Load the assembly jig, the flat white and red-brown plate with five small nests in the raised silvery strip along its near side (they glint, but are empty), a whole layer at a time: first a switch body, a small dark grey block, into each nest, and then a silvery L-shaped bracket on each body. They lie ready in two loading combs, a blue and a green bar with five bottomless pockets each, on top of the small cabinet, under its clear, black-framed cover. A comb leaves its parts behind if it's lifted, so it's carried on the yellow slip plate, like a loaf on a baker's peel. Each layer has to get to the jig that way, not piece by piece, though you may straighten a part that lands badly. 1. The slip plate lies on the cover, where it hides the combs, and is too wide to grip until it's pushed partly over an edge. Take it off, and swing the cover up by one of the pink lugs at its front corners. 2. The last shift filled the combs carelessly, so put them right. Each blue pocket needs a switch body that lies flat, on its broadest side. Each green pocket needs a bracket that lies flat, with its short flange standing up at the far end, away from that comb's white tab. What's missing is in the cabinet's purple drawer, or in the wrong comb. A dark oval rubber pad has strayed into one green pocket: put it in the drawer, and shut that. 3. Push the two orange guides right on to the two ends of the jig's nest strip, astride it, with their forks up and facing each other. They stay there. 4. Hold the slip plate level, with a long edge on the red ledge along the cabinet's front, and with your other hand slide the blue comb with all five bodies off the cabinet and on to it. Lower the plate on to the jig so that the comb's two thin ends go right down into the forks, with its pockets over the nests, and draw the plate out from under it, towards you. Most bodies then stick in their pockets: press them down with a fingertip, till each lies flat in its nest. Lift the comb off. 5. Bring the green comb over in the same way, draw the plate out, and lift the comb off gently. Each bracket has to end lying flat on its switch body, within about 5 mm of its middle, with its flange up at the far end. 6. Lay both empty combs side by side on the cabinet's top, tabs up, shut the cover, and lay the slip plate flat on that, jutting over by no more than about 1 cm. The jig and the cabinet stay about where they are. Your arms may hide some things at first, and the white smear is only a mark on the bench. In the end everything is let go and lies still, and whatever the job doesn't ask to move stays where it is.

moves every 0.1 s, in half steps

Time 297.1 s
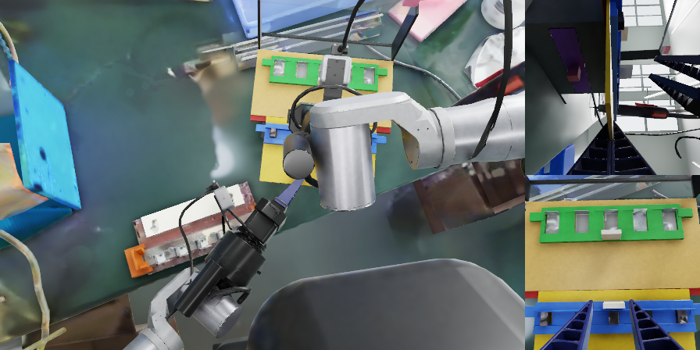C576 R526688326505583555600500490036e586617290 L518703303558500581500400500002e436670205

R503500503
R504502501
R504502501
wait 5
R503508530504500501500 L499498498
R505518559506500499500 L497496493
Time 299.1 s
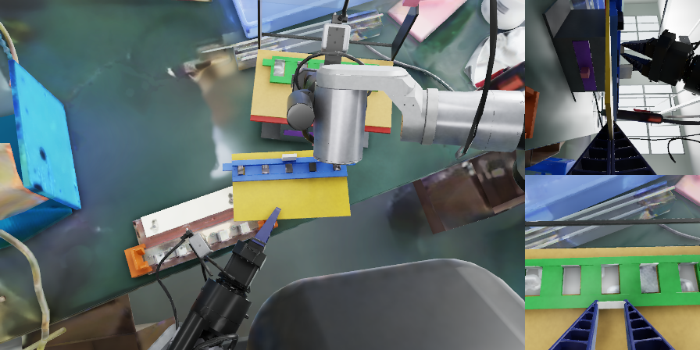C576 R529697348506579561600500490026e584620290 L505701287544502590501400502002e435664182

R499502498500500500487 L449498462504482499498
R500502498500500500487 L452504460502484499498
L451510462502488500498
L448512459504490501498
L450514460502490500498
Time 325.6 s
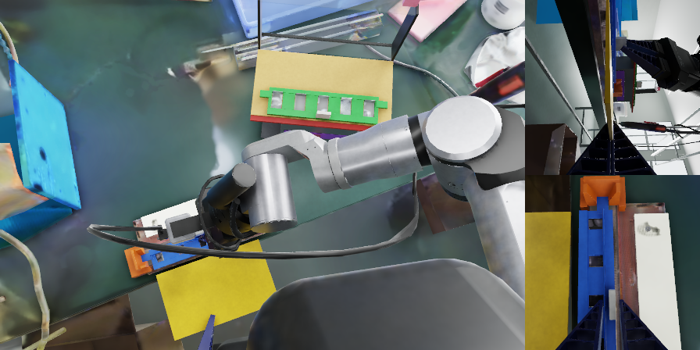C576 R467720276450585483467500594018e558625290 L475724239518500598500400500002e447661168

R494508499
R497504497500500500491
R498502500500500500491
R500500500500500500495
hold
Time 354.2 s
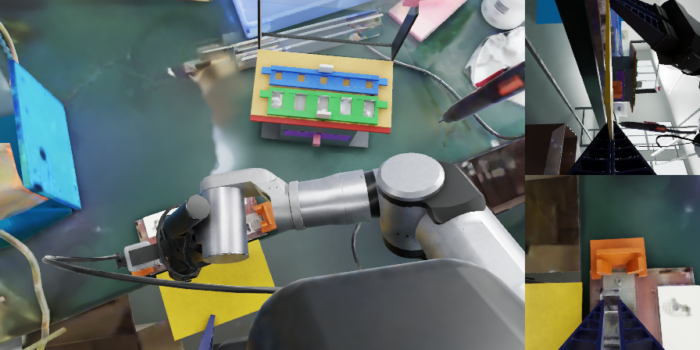C576 R449725265446582481467500595014e548644277 L475724239518500598500400500002e447661168

R500498500498500510500
R500494500494500517500
R502496500490500524500
R500494500489500530500
R503500503488502532500
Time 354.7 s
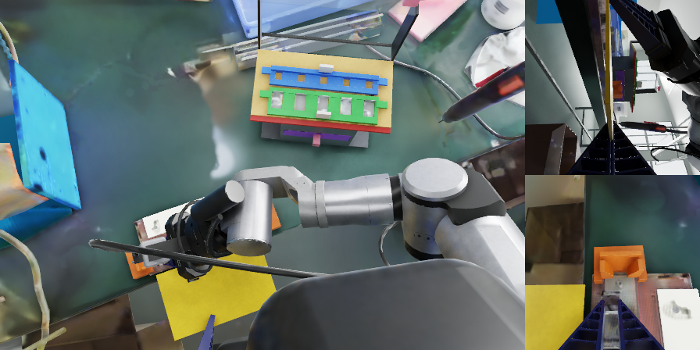C576 R449723264431569476466499594014e557649275 L475724239518500598500400500002e447661168

R501498502488502532500
R503502503487504530500e537532474
R504504507487504528500
R504506509492504515500
R501504504495504505500
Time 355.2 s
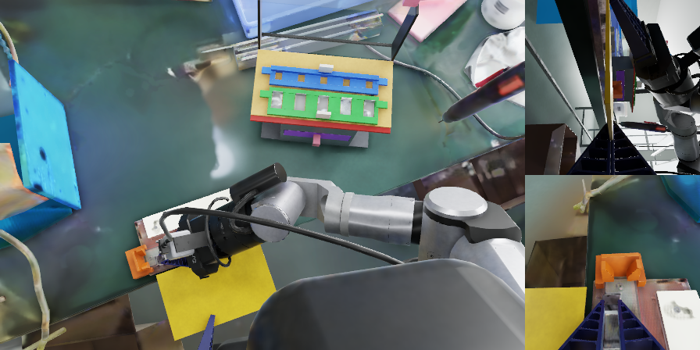C576 R449723264418550472467500594014e565657268 L475724239518500598500400500002e447661168

R499504504
hold
hold
hold
hold
R500500502500500500509
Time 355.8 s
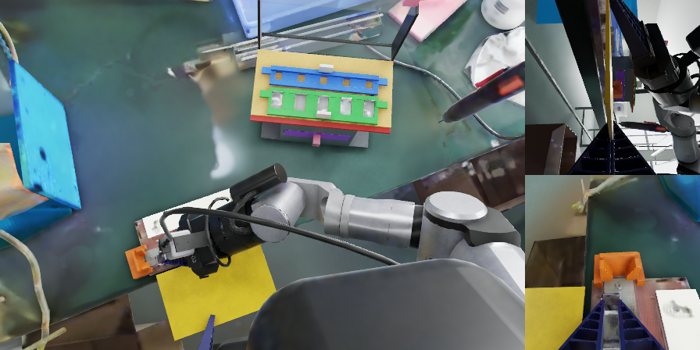C576 R449724264418550472468500595014e564658267 L475724239518500598500400500002e447661168

hold
hold
hold
hold
R500500500500500500514
R500500500500500500512
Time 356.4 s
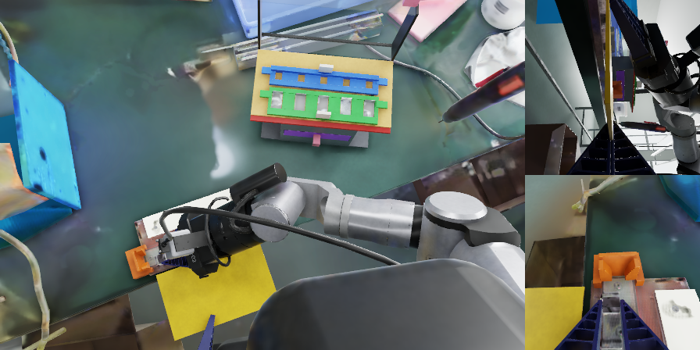C576 R449724265418550472468500595019e564658267 L475724239518500598500400500002e447661168

R500500500500500500507
hold
hold
hold
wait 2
R497490503504500493522
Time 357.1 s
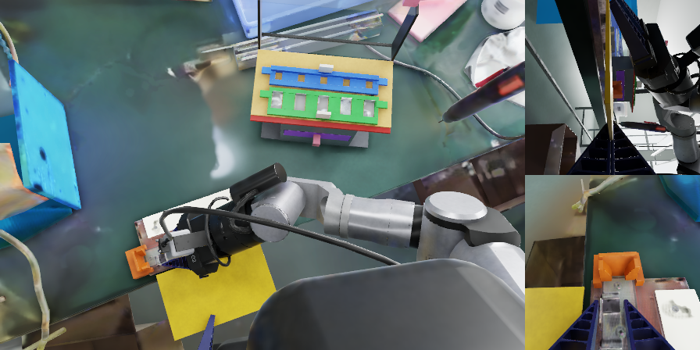C576 R449724265418550472468500595026e564658267 L475724239518500598500400500002e447661168

R494478507506500485522
R492466506508498483535
R495468505508496481524
R497480503507496489513
R496492501
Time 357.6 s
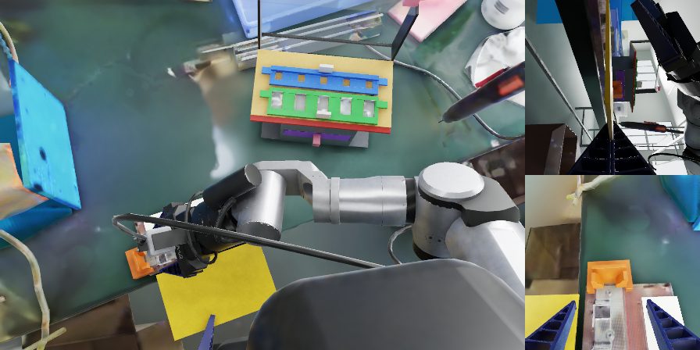C576 R447718267426562475468500595069e561650275 L475724239518500598500400500002e447661168

hold
hold
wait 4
R529494509501500494500
R557488519503500488500
R570486526505500487500
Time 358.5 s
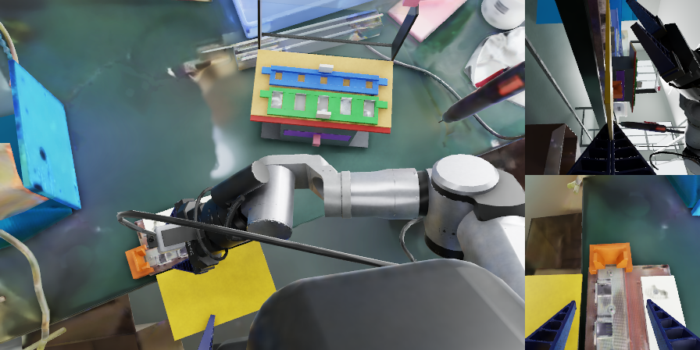C576 R455717269430567476468501595069e565648278 L475724239518500598500400500002e447661168

R539488511504500493500
R539490511504498493500
R556488515505498489500
R570488526506500485500
R538490513504500493500
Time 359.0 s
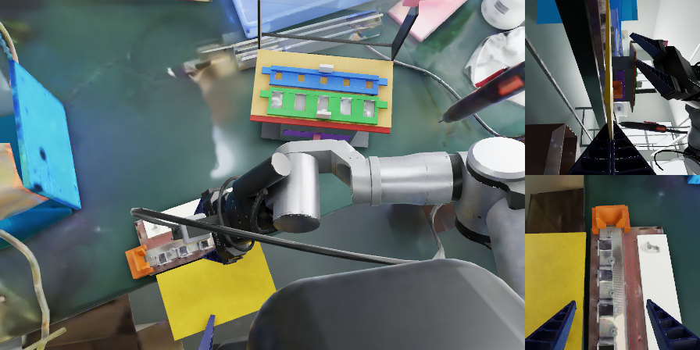C576 R468715273437574478468500595069e574643282 L475724239518500598500400500002e447661168

R540492513503500495491
R558492517504500491491
R570494526505500489494
R538494513501498494500
R540496515501500494489
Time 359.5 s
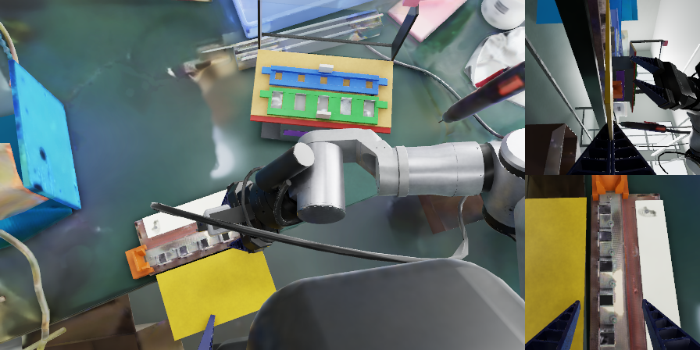C576 R481714278443579480468500595059e582637283 L475724239518500598500400500002e447661168

R555494521504500491489
R570496526505500489493
R538494513
R540498515503500495489
R555500519504500491490
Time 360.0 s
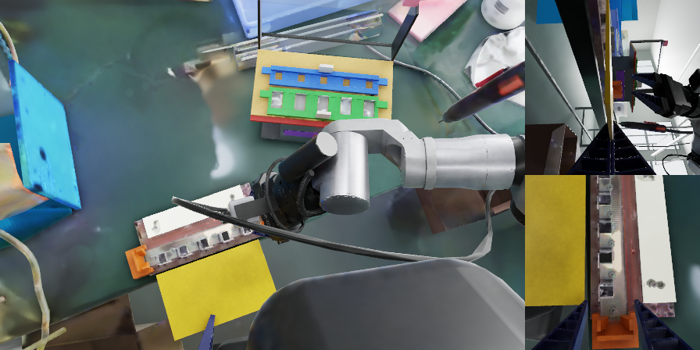C576 R494714283449584483468500595044e590633284 L475724239518500598500400500002e447661168

R564504523505500489494
R537500511
R527510508500498498489
R527518508500500498489
R531522509500502498494e518512486
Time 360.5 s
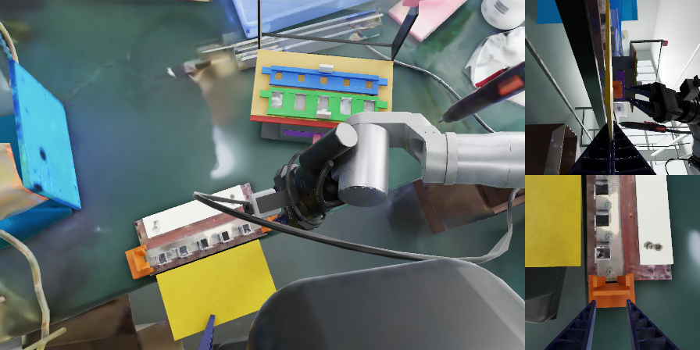C576 R504716286453587484467499595031e595630282 L475724239518500598500400500002e447661168

R521518505e513512487
R517514508
R515510508
R513508505
R510508502
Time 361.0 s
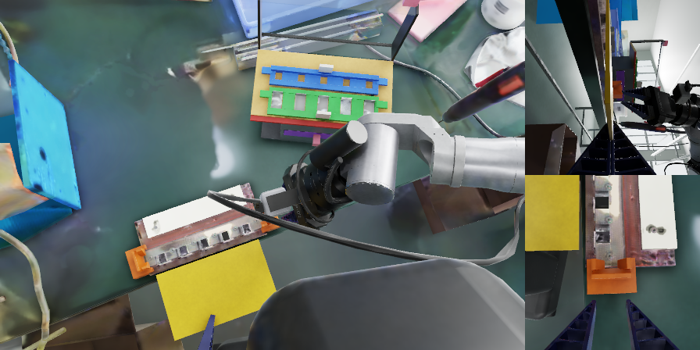C576 R507719288453587485467499595031e597632281 L475724239518500598500400500002e447661168

R510508502499500498500
R512508503
R509508504
R506504501
R504502499
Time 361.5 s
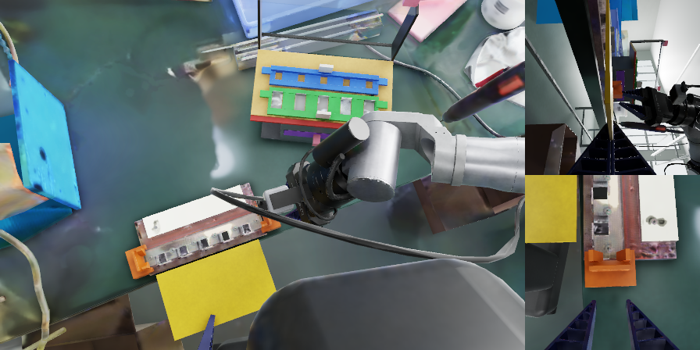C576 R509720289453587484467500595031e597632280 L475724239518500598500400500002e447661168

hold
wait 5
R496516499
R492530498
R493532496
R496520499
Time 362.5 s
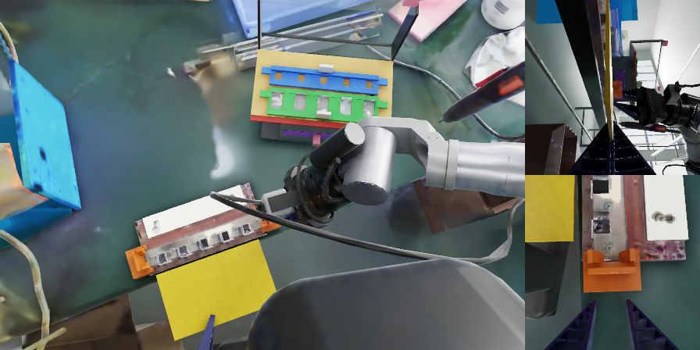C576 R508725288453587484467500595031e596634280 L475724239518500598500400500002e447661168

R494516499
R492516498
R492514498
R496510499
R494504499
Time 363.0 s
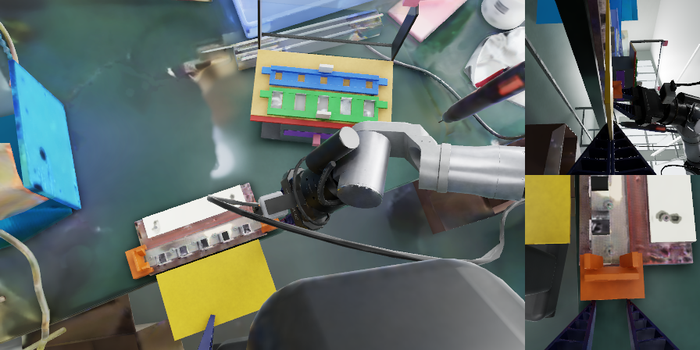C576 R507728287453587484467500595031e594636280 L475724239518500598500400500002e447661168

R490502498
R486500497
R486498497
R488498497
R490498498
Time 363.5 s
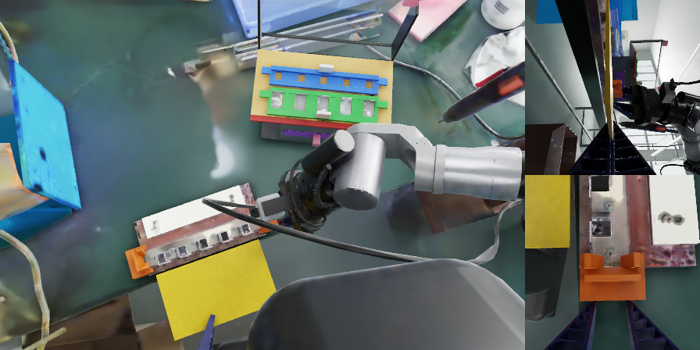C576 R506728287454587484467500595031e593637280 L475724239518500598500400500002e447661168

R492496500
R492496500
R492496500
R492496500
R492498498
R492498498
R494498499
hold
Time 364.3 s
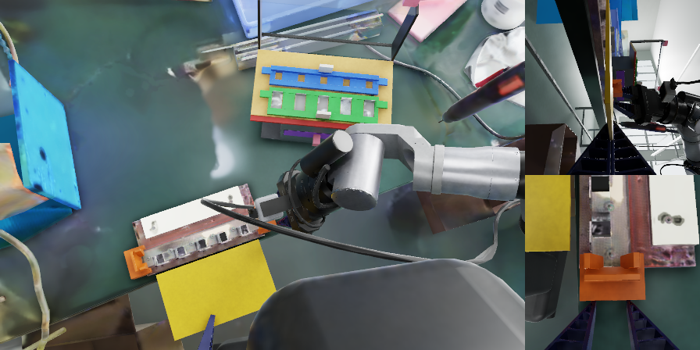C576 R505728286454587484467500595031e593637280 L475724239518500598500400500002e447661168

hold
R507474506 L500480500
R516450510502502500500 L500458498
R525438526502508500500 L500452498
R531442536500510498500 L504460501
R528448539500510498500 L503468503
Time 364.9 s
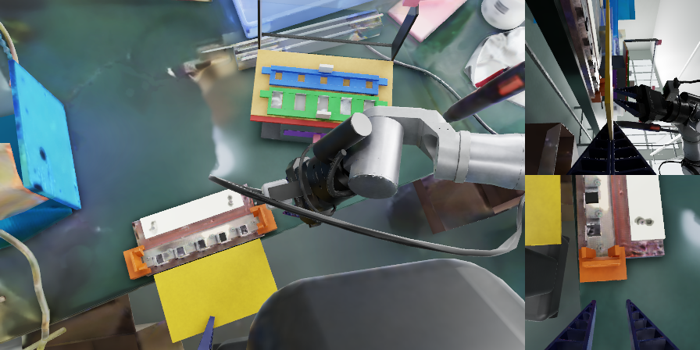C576 R508716291452587486472500596031e599630281 L475716239518500598500400500002e443654162

R526448539502510499495 L517470524500504498498
R528448539500512498495 L530472548500508500498
R527446541500510498500 L538470558502508500498
R528450539502510499500 L540470559502508499498
R528450539502510499500 L539472560502510499498
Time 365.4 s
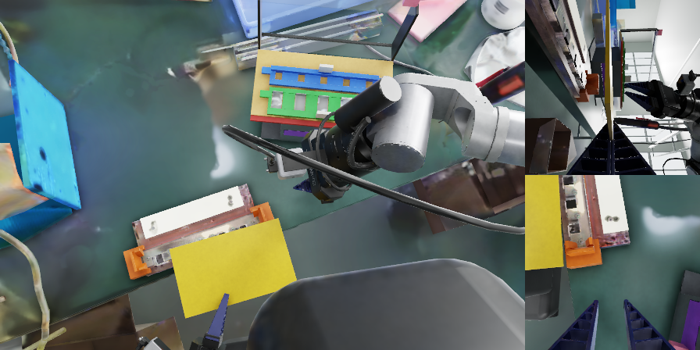C576 R514702300451586491481500598026e604621281 L483710251525501597500400501002e440652161

R528450539500510498500 L539472560502510499498
R520468529501508496500 L526480539e505506503
R523478532503508497500 L526480539502506500498e507506504
R530476540500510498500 L531482550500506500498
R535470551500514498500 L539474562502508499498
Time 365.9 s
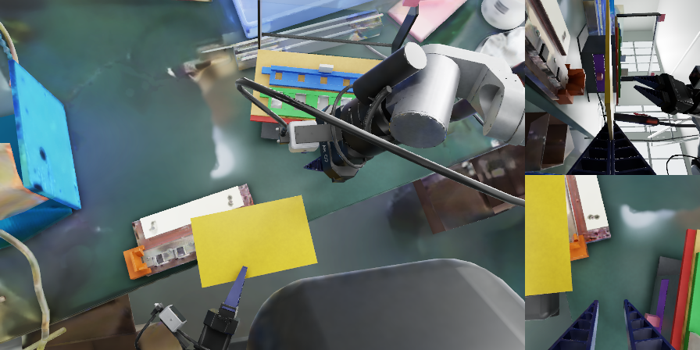C576 R518693308450587494489500599026e606616281 L492706263531501595500400501002e440655163

R527482535500510498500 L525480541
R530490538500512498500 L526482539502506500498
R537494552500516498500 L536482549500508500498
R543494563501518496500 L539474560502510499498
R542498559501518496500 L541478561502512499498
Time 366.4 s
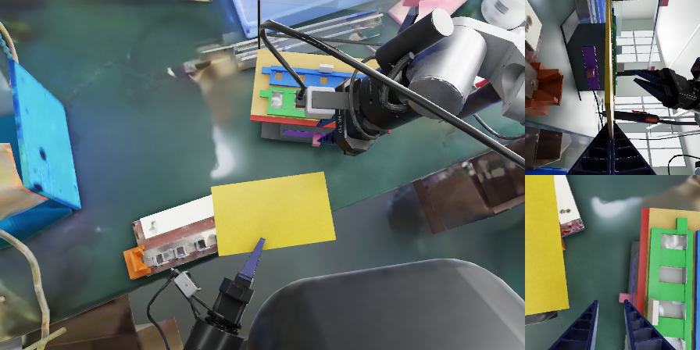C576 R524690318450587500500500600026e608614280 L499702273537501593500400501002e440659168

R541498561500518498500e505506495 L541482561502516499498
R543500561500518498500e503508497 L543484561502518499498
R532504538500512498500 L529488542502512500498
R519504515 L529494542500514500498
R512504503 L536498549500518500498
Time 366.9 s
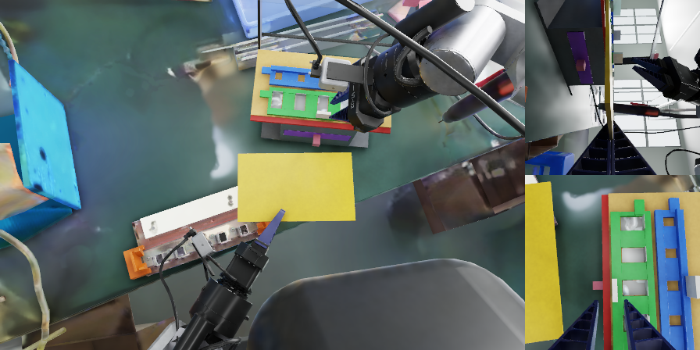C576 R530690329451587506510499599026e608614280 L509700288550500586500400501002e437665182

R510504502 L533496553502518500498
R510504502 L528500539500514500498
R510504502 L516500520500508500498
R508504500 L513500515
R506502501 L514504518
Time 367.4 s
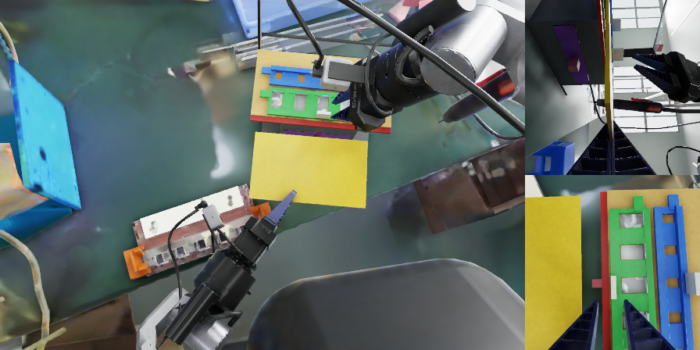C576 R530690329451587506511499599026e608614280 L513700295557500582500400500002e434668193

L515502522
L512502517500502500498
L511502513
L509502512
L508500510
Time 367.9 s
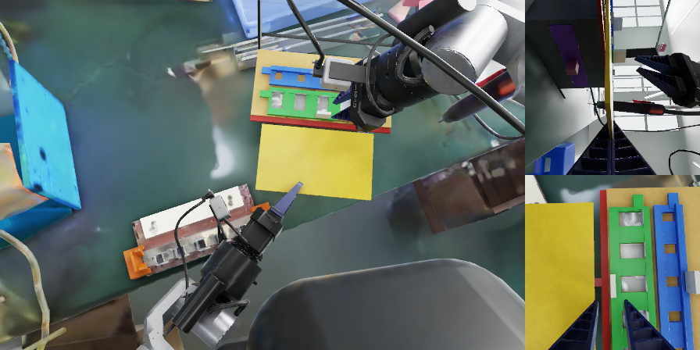C576 R531690329451587506511499599026e608614280 L516701299558500582500400500002e436669198

L508500510
L508500510500502500498
L506500510
L503500505
hold
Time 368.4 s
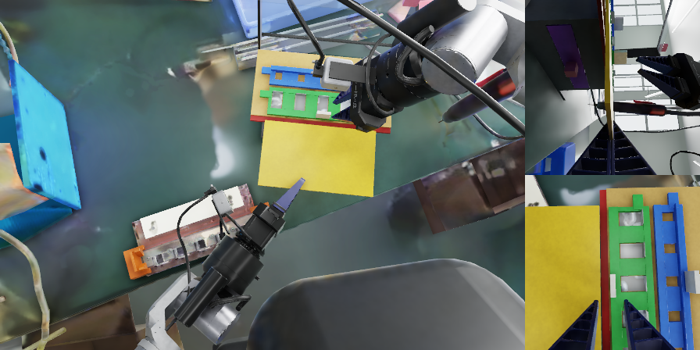C576 R531690329451587506511499599026e608615280 L517701301558500581501400500002e437670200

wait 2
R494514501500500500491 L504502507
R487524503500500500491 L506502510
R485528501498500501494 L504502509
R490524500 L502502509
R494518499 L503502507
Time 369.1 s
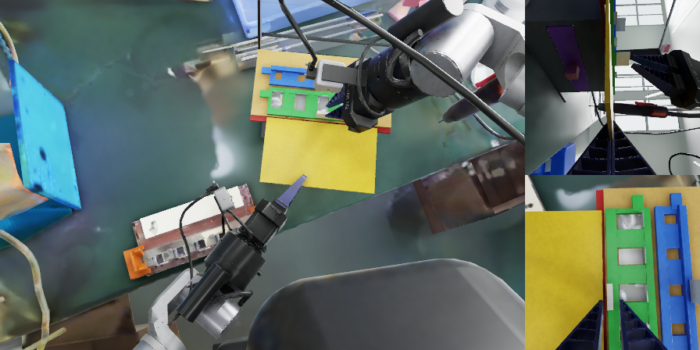C576 R528694330451587506511499599017e606617281 L518702303558501581501400500002e438670201

R494514499 L501502502
R494514499
R495514497 L500502502
R495514497
R494514499 L500502502
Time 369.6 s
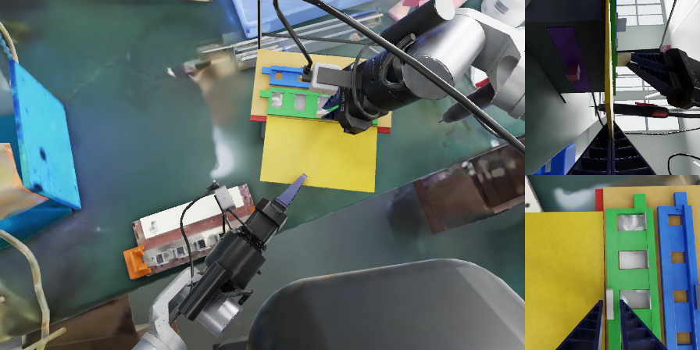C576 R527697330451587506511499599017e605619281 L518702303558500581501400500002e438670202

R494514499 L500504500
R497510497
R499506498500500500491
R500502498500500500491
R501502496
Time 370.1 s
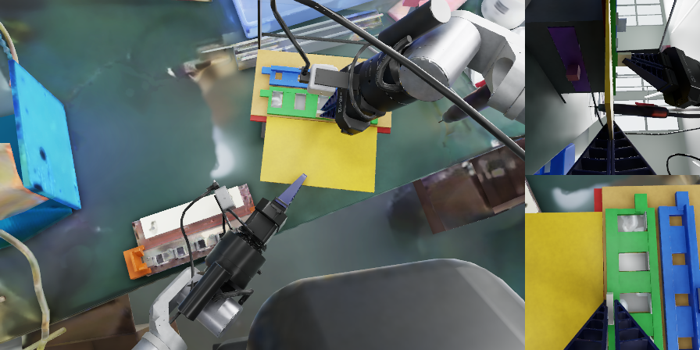C576 R526698330451587506511499599008e604619282 L518703303558500581500400500002e438671202

R499502496
R501504496
hold
R500502498498500500493
R500500500500500500493
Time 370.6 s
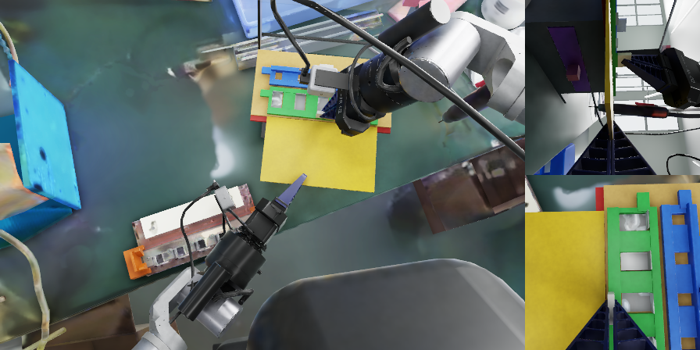C576 R526699330451587506511500599006e604620281 L518703303558500581500400500002e438671202

R500500500500500500495
R498500500500500500495
R500500500500500500495
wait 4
R498500489
R497502479
R496502464
R496502454
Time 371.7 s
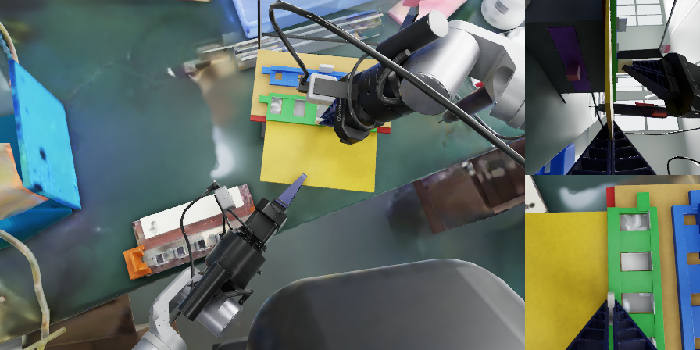C576 R526699325451587506511499599006e606619280 L518703303558500581500400500002e438671202

R496502448
R494502447
R494502447
R494502447
R497502467
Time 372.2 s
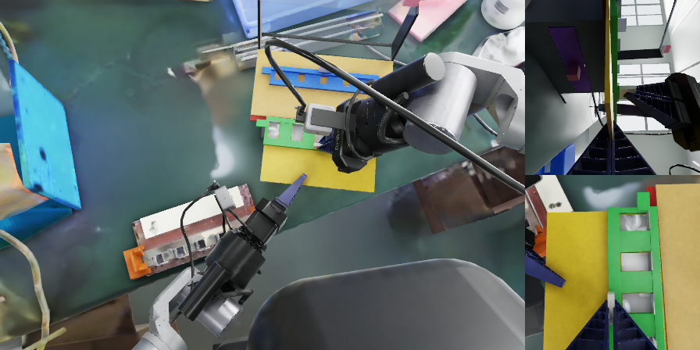C576 R524699314451587506511499599006e610618277 L518703303558500581500400500002e438671202

R499502487
R502502499500500500514
R502502499500500500512
R502500499500502500509
hold
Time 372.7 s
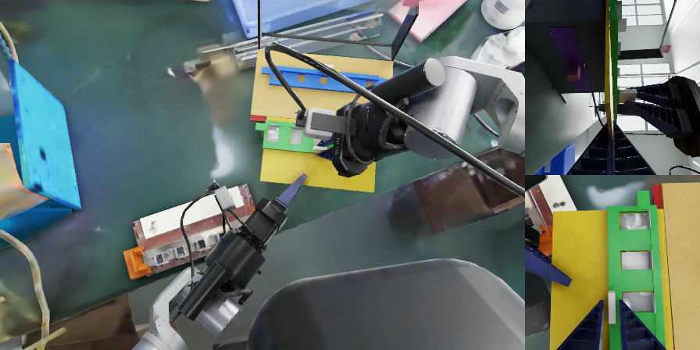C576 R525699313451587506511499599016e611617277 L518703303558500581500400500002e438671202

hold
hold
R510482500
R521462499
R531442499
R535430500
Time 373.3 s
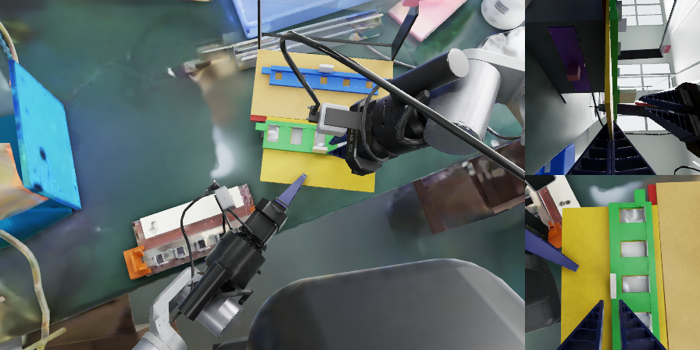C576 R530691312451587506512500599016e615613275 L518703303558500581500400500002e438671202

R520454501
R503482503
hold
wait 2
L499496496
L498494489
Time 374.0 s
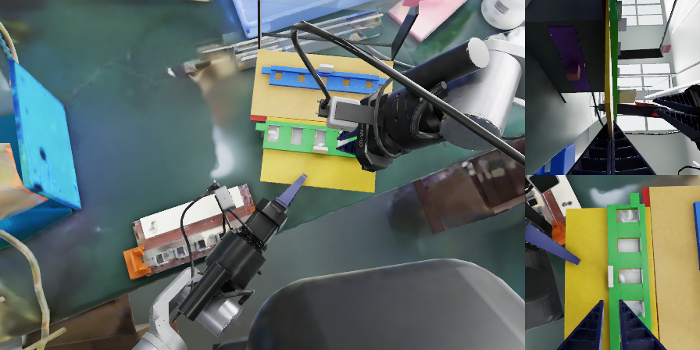C576 R532687312451587506511499599016e617609273 L518703303558500581500400500002e438670201

L493488476
L487482466
R475496482 L478482464502492499498
R451492464 L471480467503486497498
R446492457500496502500 L469478472503486497498
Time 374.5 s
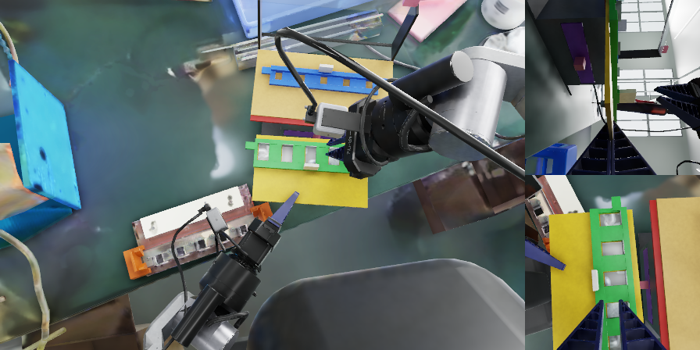C576 R525686308451587507512499599016e615610275 L514702294554502584501400502002e437668190

R448494457499496504500 L462480471505484497498
R446498457 L453484464505480497498
R448498459501498502500 L457490465502482499498
R450504460501492502507 L455492465504482499498
R446510457499484504507 L447496461504482499498
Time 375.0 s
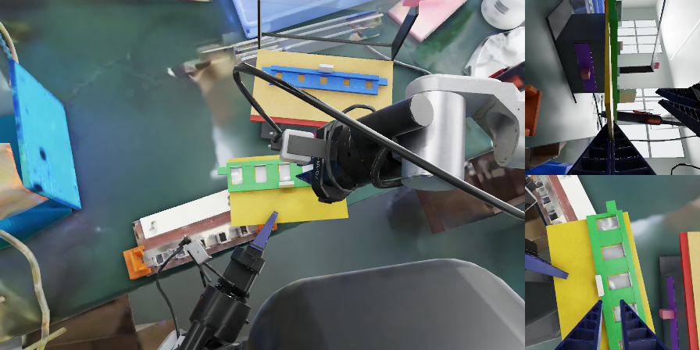C576 R512686298448585505508499600020e609614280 L503702284541501591501400501002e440664177

R451512462499484504500 L449502462502484499498
R452518468500482502510 L449506462502488499498
R448524465500478502510 L448510459504488499498
R452524468500480502506 L450514460502490500498
R452524468500480502510 L450514460502490500498
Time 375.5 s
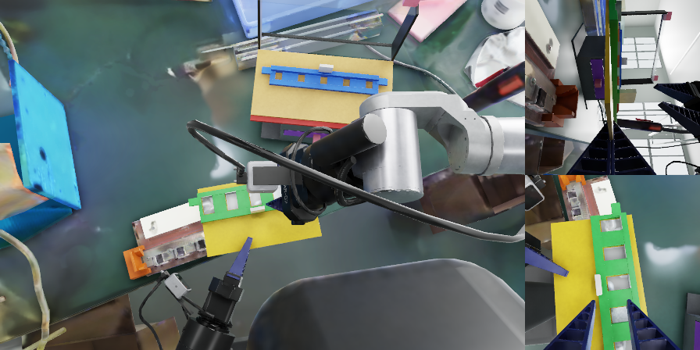C576 R500690290446584496492500600032e600620284 L493706274533502594501400502002e440659169

R447526465500478502509 L446514459504488499498
R452526468500480502505 L451514462502490499498
R451526470501480502510 L455514465502492499498
R448528467501478502510 L453512464504490499498
R452524466500478502506 L458512468502492500498
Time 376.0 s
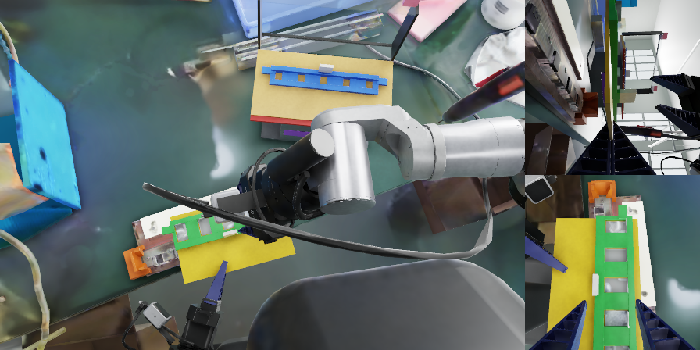C576 R487696281446583485473499596049e587627287 L481711264526501597500400501002e439657166

R477514484498490501500 L462510471502492500498
R494506499e495512497 L465506475504492501498
L470504479502494499498
L480498487
L482498490504496501498
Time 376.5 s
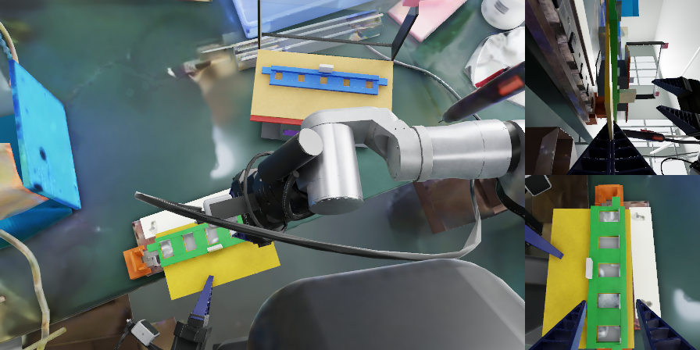C576 R484698279446582482468500595049e584629287 L474715257521502598500400502002e439656165

L481498492504496501498
L483496492
L487494495504496499498
L487494495
L488494497
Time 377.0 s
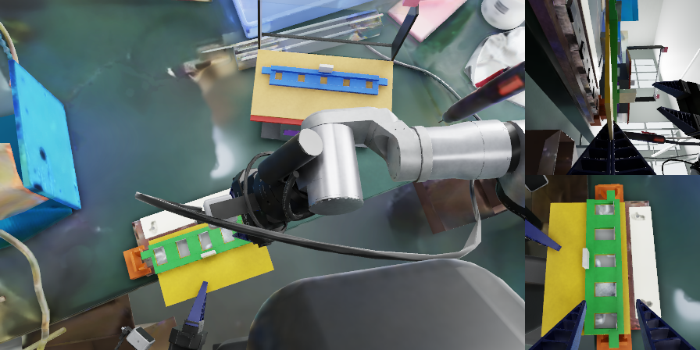C576 R484698279446582482468500595049e584629287 L471717254519501598500400501002e440656165

L488494497
L488494497504496499498
L490492500
L495488503
L497488505
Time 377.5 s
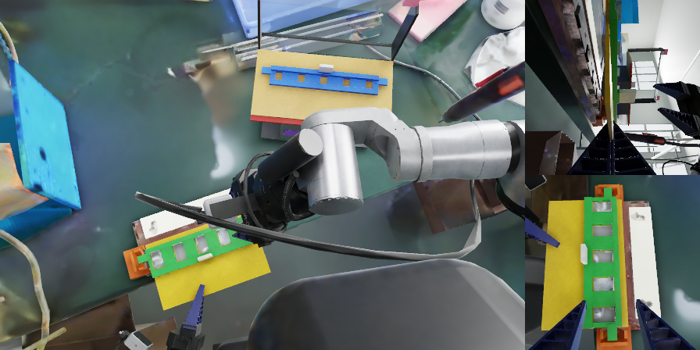C576 R484698279446582482468500595049e584629287 L470718253518501598500400501002e440656165

L497488505
L495488505
L495488505
L497492503
L500496502
hold
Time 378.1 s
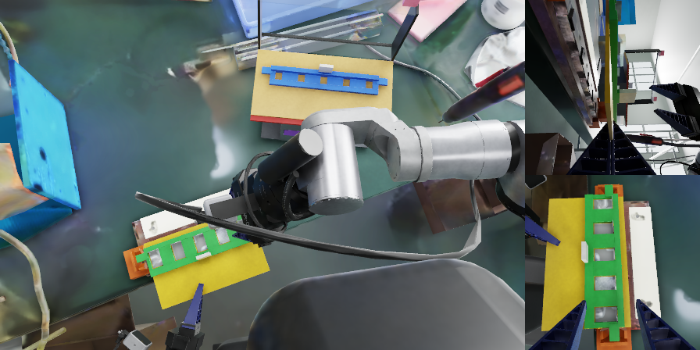C576 R484698279446582482468500595049e584630287 L470716254518500598500400500002e440656165

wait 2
R491512488502500499493 L498510500
R484524474503500497493 L499522498500502500498
R482532461499498496489 L500528498
R484534463499498496492 L502526499
R485532468501500496488 L502522499
